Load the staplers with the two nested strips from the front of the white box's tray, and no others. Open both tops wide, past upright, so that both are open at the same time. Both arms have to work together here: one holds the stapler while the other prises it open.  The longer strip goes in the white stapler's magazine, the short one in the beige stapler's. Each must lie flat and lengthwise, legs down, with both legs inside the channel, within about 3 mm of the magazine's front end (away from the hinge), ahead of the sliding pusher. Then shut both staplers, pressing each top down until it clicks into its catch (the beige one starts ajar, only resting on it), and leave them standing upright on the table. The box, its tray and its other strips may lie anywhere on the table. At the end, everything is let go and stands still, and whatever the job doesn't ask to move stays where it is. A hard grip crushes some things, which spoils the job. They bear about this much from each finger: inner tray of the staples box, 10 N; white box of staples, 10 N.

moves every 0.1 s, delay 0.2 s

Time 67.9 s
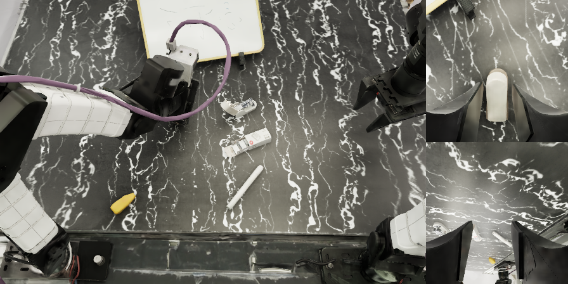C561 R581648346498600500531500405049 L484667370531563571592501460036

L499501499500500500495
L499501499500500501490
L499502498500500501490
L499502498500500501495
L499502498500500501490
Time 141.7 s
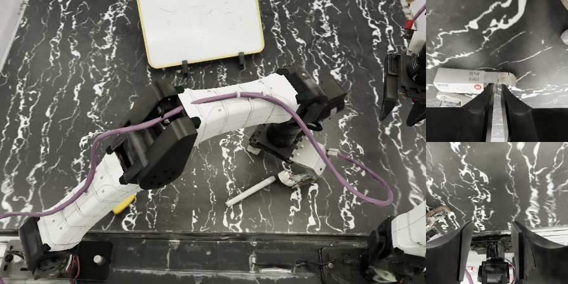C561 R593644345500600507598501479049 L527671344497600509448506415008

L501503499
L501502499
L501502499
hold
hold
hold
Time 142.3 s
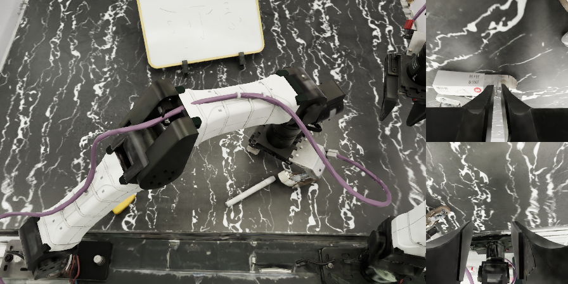C561 R593644345500600507598501479049 L527672344497600509448506415008

hold
L499501499
L499501500
L498501501
L498501501
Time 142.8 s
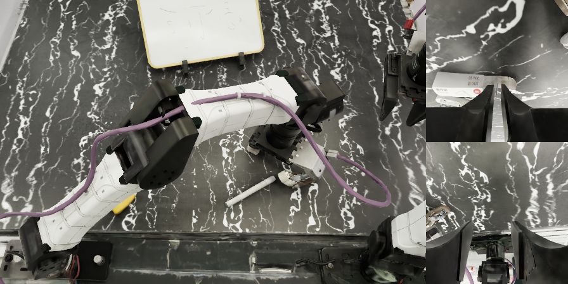C561 R593644345500600507598501479049 L527673343497600509447506415008

hold
hold
hold
hold
hold
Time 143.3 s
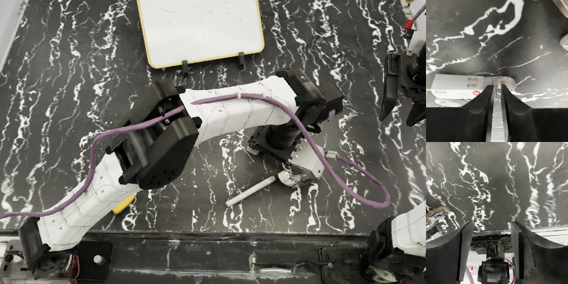C561 R593644345500600507598501479049 L527673343497600509447506415008

hold
L499500501500499501495
L499500500500500501495
L499500500499500501495
hold
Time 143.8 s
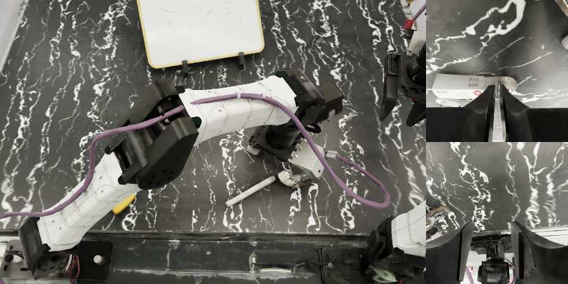C561 R593644345500600507598501479049 L527673344498600509447507416005

hold
hold
L501500499500500500506
hold
hold
L500502501
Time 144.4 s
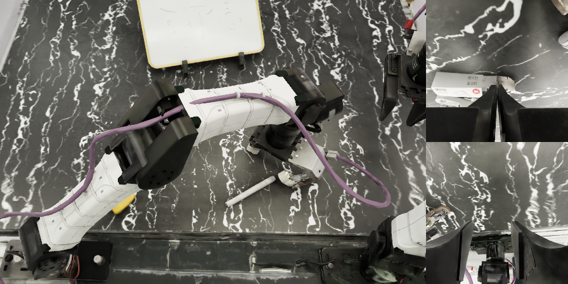C561 R593644345500600507598501479049 L527672343497600509447506416000

L500502501
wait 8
L500499500
L500497500
L501494500
L502491500
L503485500
L503480499
L501473498502500498500
L500469497502499498500
L498475497
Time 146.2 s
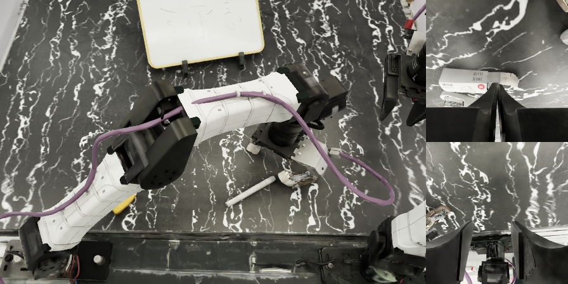C561 R593644345500600507598501479049 L528670344498600509447507416000

L499475497
L501476498502500497500
L502477498502500497500
L503478499502500496500
L503478499502500496500
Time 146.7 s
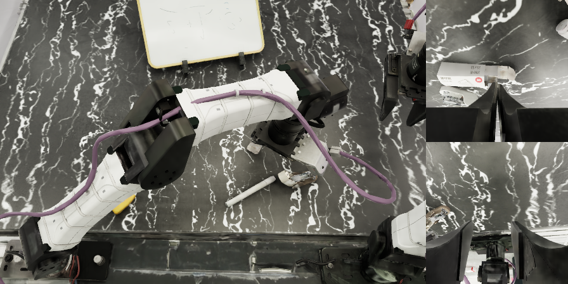C561 R593644345500600507598501479049 L527669344497600509447505415000

L503478499503500496500
L503481499502500496500
L503488499
L501498499
L500505500
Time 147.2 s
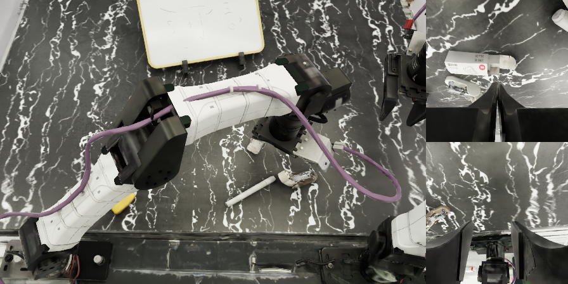C561 R593644345500600507598501479049 L528663343500599511447509416000

L499507500
L499507500
L500507500
L500507500
L500507500
L500507500
L500507500
L500506500
L500504500
hold
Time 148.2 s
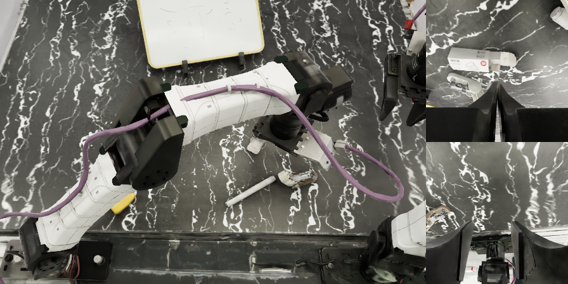C561 R593644345500600507598501479049 L528662343501599511447509416000

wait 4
L500482500503500497500
L500465500505500493500
L497451503505497488500
L493438506504494483500
L490444513501490478500
L488458518497486476500
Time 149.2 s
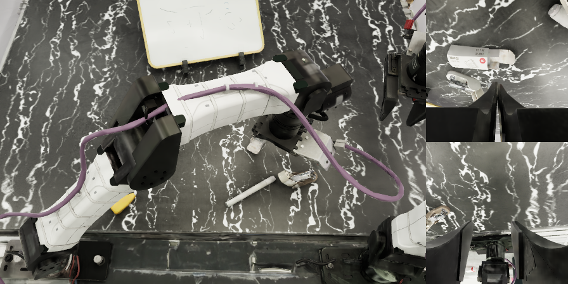C561 R593644345500600507598501479049 L527659343503599511448511415000

L483478524493483476500
L485490525492482477500
L489493522492483475500
L494488520494484473500
L496483520496484471500
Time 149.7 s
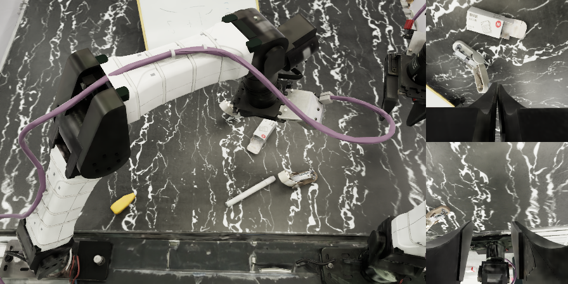C561 R593644345500600507598501479049 L519649350522597507468514406000

L497479522498483469500
L497479523500483469500
L497481523501483469500
L498481525503483470500
L498480526504483469500
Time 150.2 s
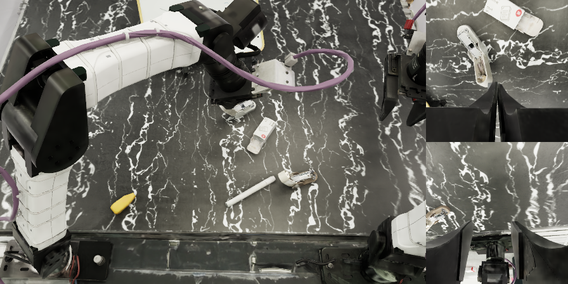C561 R593644345500600507598501479049 L512650356543590506494510401000

L498479527506483469500
L497477527508483469500
L497475528510482470500
L498474528511482470500
L497473529513482470500
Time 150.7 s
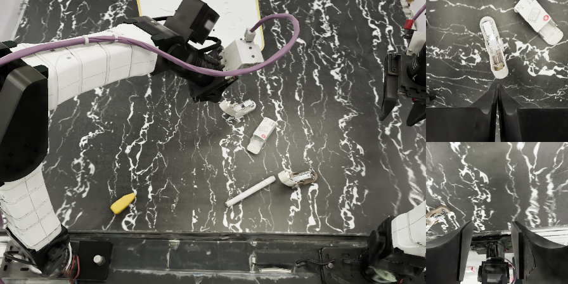C561 R593644345500600507598501479049 L506651363562576518520506402000

L495473530514482470500
L494471531516482471500
L493469531518482471500
L493467531520482472500
L491467531521481473500
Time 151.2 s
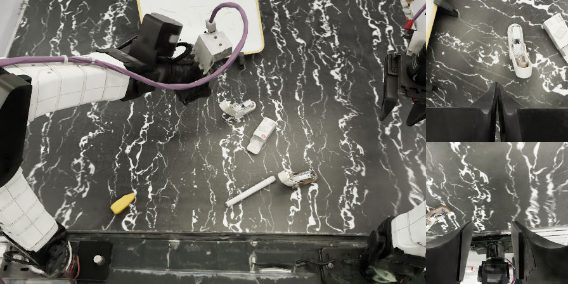C561 R593644345500600507598501479049 L501653369572558537545502410000

L488472533523479474500
L486478534524478475500
L487494530521481480500
L489505524517485484500
L491504519516489488500
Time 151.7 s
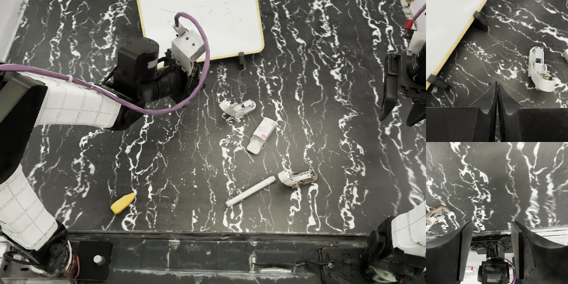C561 R593644345500600507598501479049 L498653375574536557561500421000

L493490516515492490500
L494486514514494492500
L495486511512495493500
L494493509510496494500
L494499506507496496500
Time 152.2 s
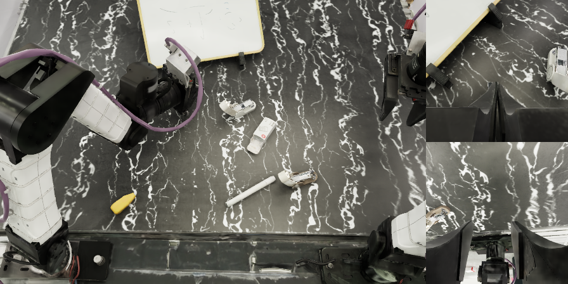C561 R593644345500600507598501479049 L496663379570525567569499428000

L493498505507496497500
L493495505507497497500
L494495504507497497500
L494497504506497497500
L493497503506497497500
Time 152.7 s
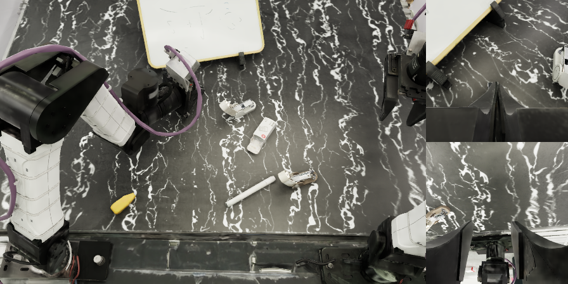C561 R593644345500600507598501479049 L497666380570521568570500428000

L493494503506497497500
L493491503506497497500
L494488504506497497500
L494488504506497497500
L494489503505497498500
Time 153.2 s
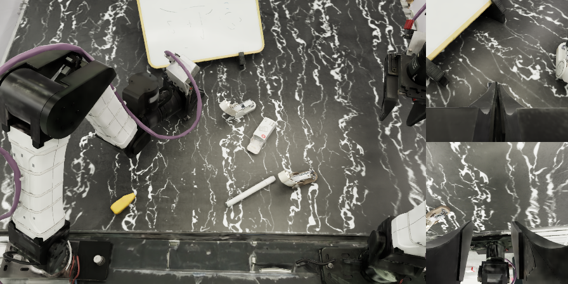C561 R593644345500600507598501479049 L496668380570520568570500428000

L494490503505497498500
L494491503505497498500
L496491504504498498500
L497492503503499498500
L499496502
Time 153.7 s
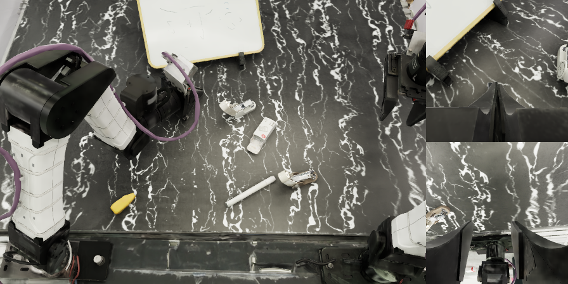C561 R593644345500600507598501479049 L495667381569517570571501430000

hold
hold
L501502499
L501502498
L501502499
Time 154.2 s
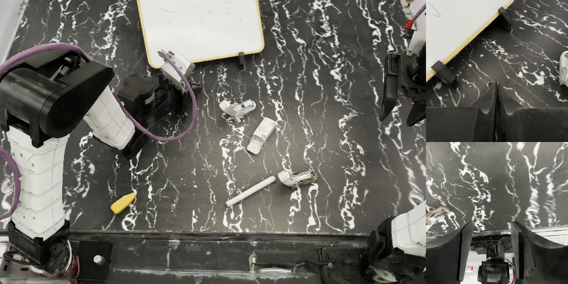C561 R593644345500600507598501479049 L495665382569514571572502431000

L501502499
L501502499
L501502499
L501502499
L501501499
L501502499
L501502499
L501501499
L501502499
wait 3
L500502500
L500504500
L500506500
L501506500
L501502501
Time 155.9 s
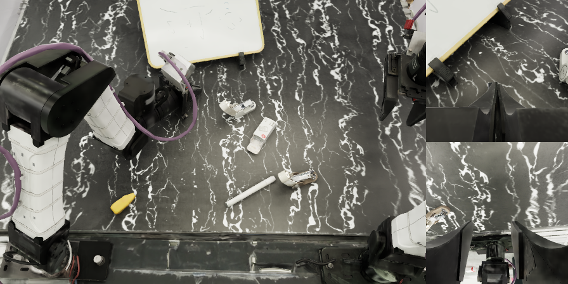C561 R593644345500600507598501479049 L495667381569516571572501430000

L501497502503500499500
L500497502
L500498502
L501499502
L501500502
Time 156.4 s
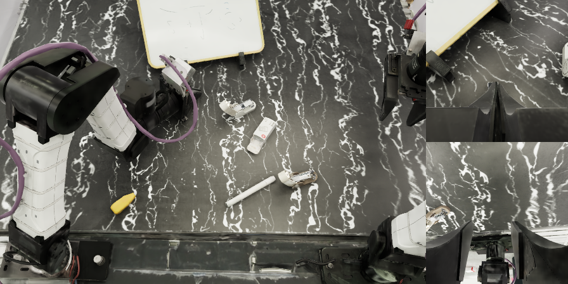C561 R593644345500600507598501479049 L495669381569517571572501430000

hold
hold
hold
hold
L500500501501500500514
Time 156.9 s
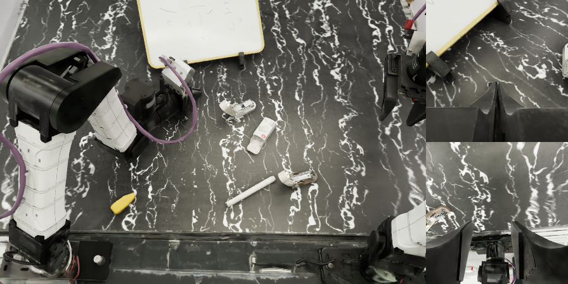C561 R593644345500600507598501479049 L495669381569516571572501430000

L500500502501499500507
L500500501501499500505
hold
L499499502
L498499502
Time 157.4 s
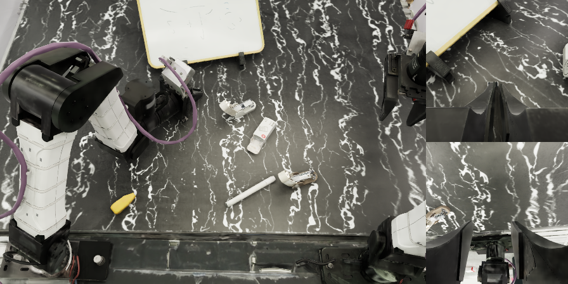C561 R593644345500600507598501479049 L495670381569515571572501430005

L499499502
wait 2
L498499500
L497499499
L497499497
L497498495
L497498494
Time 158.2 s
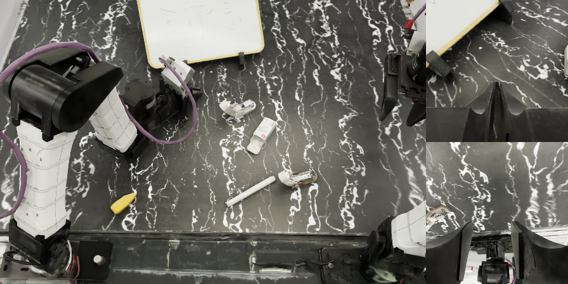C561 R593644345500600507598501479049 L494670382568515572572501431005

L496498493
L495495491
L494493489
L494484490
L494476492
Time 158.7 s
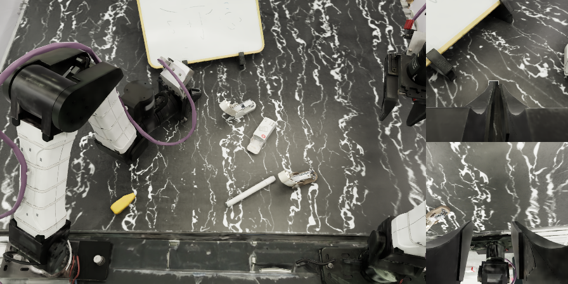C561 R593644345500600507598501479049 L494670381568515572572501431005

L497470496496501504500
L498467499493501507500
L499479500487501512500
L500492502482501516500
L499507500477501520500
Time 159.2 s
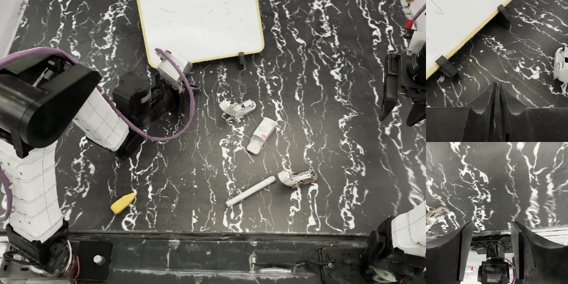C561 R593644345500600507598501479049 L493661379568519571572501431005

L497517495474501523500
L495518492473501523500
L495515489474501523500
L497511488475501523500
L497511486474502523500
